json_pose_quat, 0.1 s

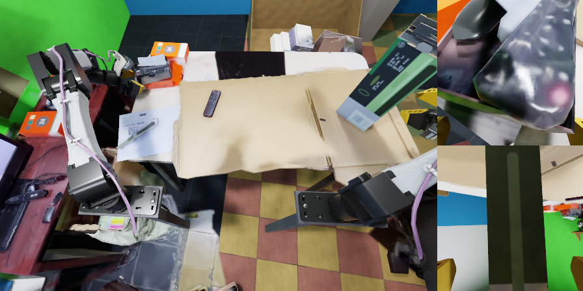R 322 -567 187, 62 61 -50, -69 72 2, 93. L 531 407 53, 44 -66 -61, -80 -60 8, 92. Camera -86 0 737, 42 5 -91, 4 -100 -4
{"right": {"position": [0.322, -0.567, 0.187], "rotation": [0.461, -0.318, 0.805, 0.195], "gripper": 0.093}, "left": {"position": [0.531, 0.407, 0.053], "rotation": [0.228, 0.810, -0.386, 0.378], "gripper": 0.092}}

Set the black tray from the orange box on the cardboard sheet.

{"right": {"position": [0.304, -0.580, 0.199], "rotation": [0.461, -0.327, 0.801, 0.197]}, "left": {"position": [0.540, 0.412, 0.072], "rotation": [0.204, 0.806, -0.398, 0.387], "gripper": 0.093}}
